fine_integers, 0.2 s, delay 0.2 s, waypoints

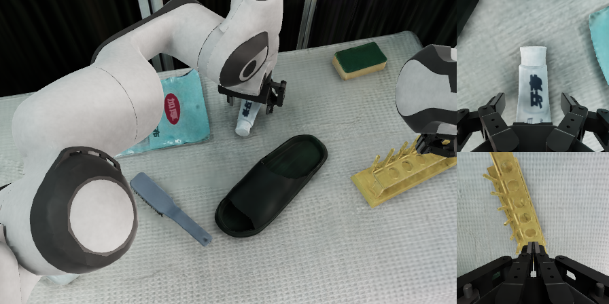R 431 -410 173, 0 0 -100, -100 3 0, 2. L 666 -161 23, 2 -1 -100, 45 90 0, 74. Camera 100 -11 849, 48 -9 -87, -18 -98 0
43106,-41006,17259,-21826,22573,-27,158,66611,-16130,2323,7127,30336,-81,7384

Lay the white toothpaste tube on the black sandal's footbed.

43139,-40984,17295,-21756,22721,-9,45,67038,-16468,2070,6951,30263,-208,7338
